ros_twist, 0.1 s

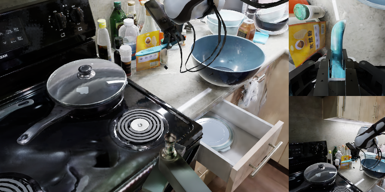R 754 -65 175, 33 -5 -94, -93 14 -33, 23. Camera 82 571 667, 61 -48 -63, -62 -79 0

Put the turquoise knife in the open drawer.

twist: {linear: {x: -0.120, y: 0.018, z: 0.033}, angular: {x: 0.01, y: -0.12, z: 0.21}}
gripper: {position: 0.000}
